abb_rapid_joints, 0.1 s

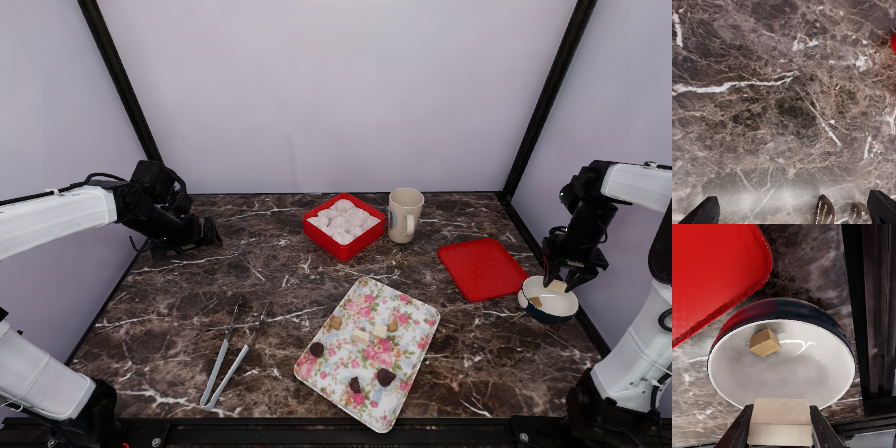R joints -12 101 78 -76 -1 5, 270 -468 99, -16 6 -98, -34 -94 0, 36. L joints -9 86 64 -41 8 -21, 352 319 133, 41 -22 -89, 11 -95 28, 95. Camera -171 -3 652, 76 1 -65, 0 -100 -1
T_ROB_R: MoveAbsJ [-11.7,101.0,77.7,-76.2,-0.6,5.3], vmax, fine, tool0;
T_ROB_R: g_MoveTo 36.2;
T_ROB_L: MoveAbsJ [-8.9,86.0,64.0,-41.0,8.2,-21.1], vmax, fine, tool0;
T_ROB_L: g_MoveTo 95.4;

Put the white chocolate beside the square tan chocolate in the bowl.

T_ROB_R: MoveAbsJ [-12.4,100.3,68.4,-66.2,-1.5,4.9], vmax, fine, tool0;
T_ROB_R: g_MoveTo 25.5;
